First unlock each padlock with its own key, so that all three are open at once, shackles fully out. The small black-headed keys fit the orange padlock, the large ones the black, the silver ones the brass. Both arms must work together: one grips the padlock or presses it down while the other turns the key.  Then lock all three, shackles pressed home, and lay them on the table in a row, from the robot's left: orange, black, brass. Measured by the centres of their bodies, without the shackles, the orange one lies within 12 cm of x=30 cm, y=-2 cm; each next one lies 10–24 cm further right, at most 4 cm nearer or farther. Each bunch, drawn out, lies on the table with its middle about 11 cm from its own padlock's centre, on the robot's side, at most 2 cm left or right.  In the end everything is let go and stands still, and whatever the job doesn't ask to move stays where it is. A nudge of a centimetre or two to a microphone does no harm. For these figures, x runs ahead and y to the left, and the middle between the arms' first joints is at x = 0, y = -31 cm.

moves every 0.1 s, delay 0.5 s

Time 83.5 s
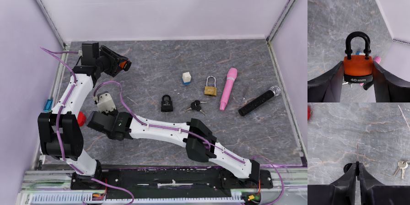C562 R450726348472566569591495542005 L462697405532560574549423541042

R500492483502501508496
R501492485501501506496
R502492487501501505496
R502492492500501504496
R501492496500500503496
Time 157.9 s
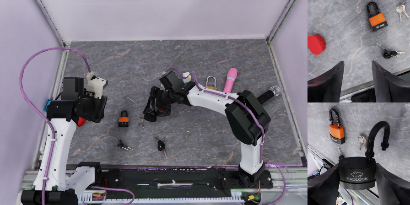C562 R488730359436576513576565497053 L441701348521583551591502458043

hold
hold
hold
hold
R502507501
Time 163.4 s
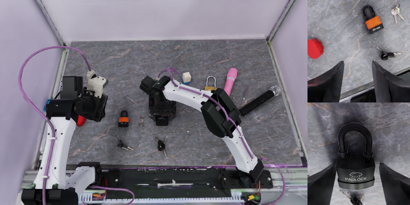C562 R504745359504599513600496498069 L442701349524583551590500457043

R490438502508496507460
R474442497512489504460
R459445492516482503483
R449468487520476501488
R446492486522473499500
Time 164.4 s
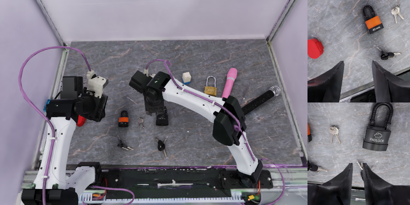C562 R490720352491595531598503519016 L442701349524583551590500457043

R486504518507498506500
R488498516506499505500
R491498514505499504500
R492499513504499504500
R493499513504499504500
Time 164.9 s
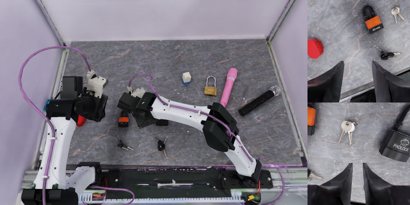C562 R484733348492592538594495533016 L442701349524583551590500457043

R493499511504499503500
R496500507503500502500
R499501505
R501502503
R502502501
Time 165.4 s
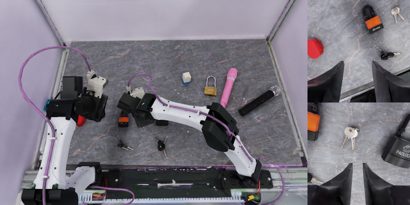C562 R482733350489591540594497534016 L442701349524583551590500457043

R502502500
R502501499
hold
hold
hold
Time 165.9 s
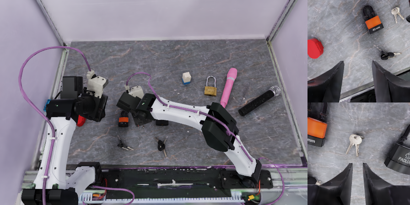C562 R480733352486589543594498535016 L442701349524583551590500457043

R500507500499499500500
R499515501
R497521502499497500500
R495521503500497500500
R494516502500497501500
R493510501500497502500
R493507501500498503500
R494504501500498503500
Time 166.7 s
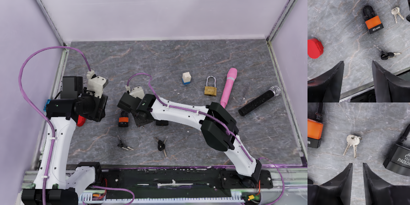C562 R481736352487589543594497535016 L442701349524583551590500457043

R495506500
R496507500
R496506499
R496506499
R495505499
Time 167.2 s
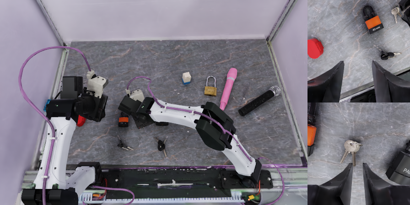C562 R481742353487589543593496536016 L442701349524583551590500457043

R495505499
R496505499
R497504498
R497503498
R498503498
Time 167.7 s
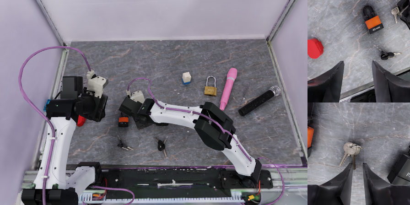C562 R481744353487589543593496537016 L442701349524583551590500457043

R498503498
R498503498
R498503498
R498503498
R499503497
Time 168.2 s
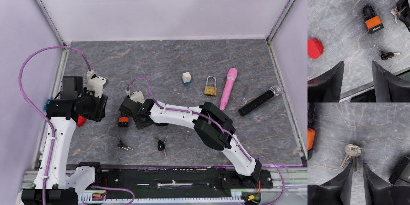C562 R481745353486589544593497537016 L442701349524583551590500457043

R499503498
R499503498
R500502498
R500502498
R500502498499500500483
R500501497499500500483
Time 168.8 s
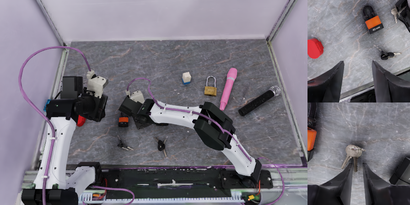C562 R480745353485589544593497537016 L442701349524583551590500457043

R501501498499500499491
R502501498499500499495
R502501498499500499495
R502501498499500499495
R502501498
R502501498
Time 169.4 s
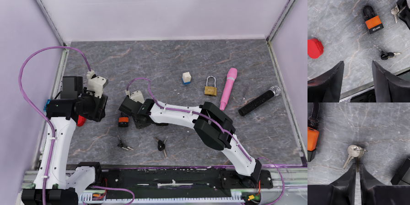C562 R480745353484589543593498538005 L442701349524583551590500457043

R502501498
R502501498
R502501498
R502501498
R502501498
R502501498
R502501498
R502497498
R501493499
R500483499
R500473499
R502453502503497499495
R502433507507494501495
R508420513514486500495
R517411516520478499495
R524411519525472498495
R530418522529469497495
R532434524530467495495
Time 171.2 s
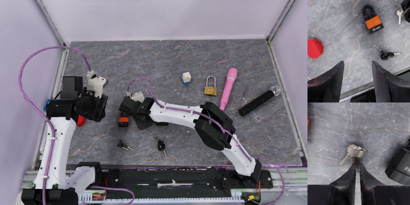C562 R483743351490592538592494539005 L442701349524583551590500457043

R528444527531467495495
R524449530531467496495
R521448531532467497495
R519446531533466499495 L516498503500503496500
R519446531533466500495 L532497506500507491500
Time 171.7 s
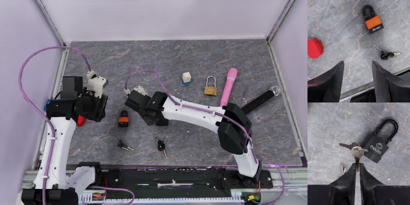C562 R495722350484588546573479565005 L442701349524583551590500457043

R517447529533466500495 L557495511501512484500
R515449528532465501495 L575492517502515478500
R514451526532464500495 L586490520503516475500
R514453524532463500495 L590488522503516473500
R514453523532463500495 L592487522503516472500
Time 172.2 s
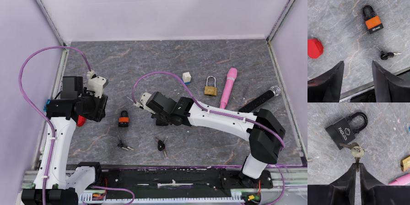C562 R510718354477581553539458582005 L443701348525583550590499456043

R513453522533462500495 L592487523503516472500
R513454521533462499495 L593486522503516472500
R513455519533461499495 L594485522503516472500
R509457516532463499495 L594484522504516472500
R506459514530465499495 L594481522505516472500
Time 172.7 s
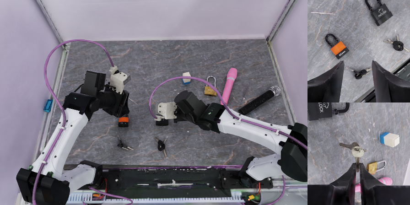C562 R524714358461573556500439579005 L470700353552574542576481438043

R500461511527470500495 L587477521506514474500
R496463509525474501495 L580472521507512475500
R492466506521481503495 L565469519508509479500
R490469504517487504495 L553471515508506483500
R490469504515492505495 L535474510506504488500
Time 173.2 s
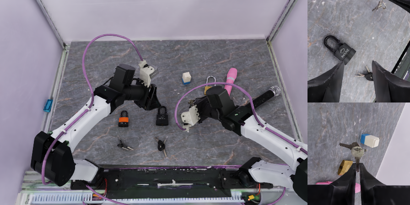C562 R538711363445566552468426560005 L502703359577557528555461426043

R492469506513496505495 L522476507505502491500
R494470507513498505495 L513479505504502493500
R495470507512498505495 L510481505504501494500
R495472507511499505495 L510483504504502495500
R495478507509499504495 L509484504504501495500
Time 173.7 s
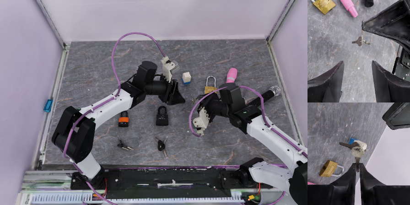C562 R539709364436562545454422542005 L525703364589541519538453420043

R497486506506500503495 L508486503503501496500
R498492505503500502495 L506492501502501497500
R499496503 L504497499
R500498502 L502501499
L500502500
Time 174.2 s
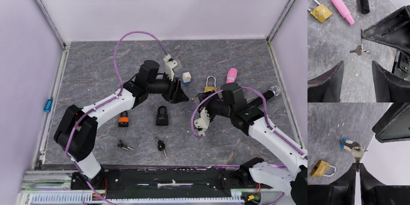C562 R538705364433557547455418534005 L528700366591537519536453419043

hold
hold
hold
hold
hold
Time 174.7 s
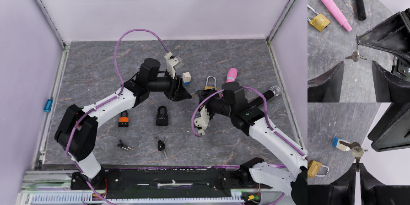C562 R537702365431553549457415531005 L530697366592533519534454418043

hold
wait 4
R500502499
R500502499
R500502499 L503498504499497502500
R500502499 L507496507498494504500
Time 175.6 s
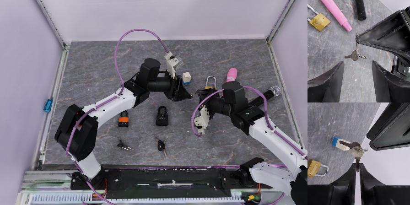C562 R537702366431553550457415531005 L530698366592533519533454418043

L512495510498494504488
L514499509497495504488
L511507506497496504474
L508511504496497504482
L505513500497497503487
L505512499498498502500
L502510497499498502500
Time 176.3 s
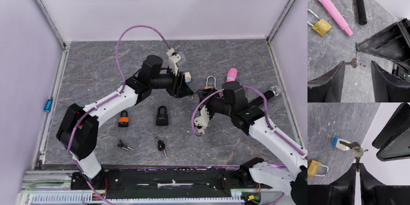C562 R537702366431553550457415531005 L533694368592533521535455418036

L500511496
L497512495
L495513493
L493514492
L492510492
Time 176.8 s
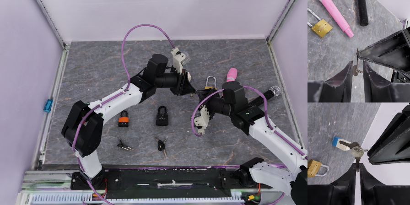C562 R537702366431553550457415531005 L536696370591536522537454419014

L496504495
L500499498
L501496498
L503496499
L506496501
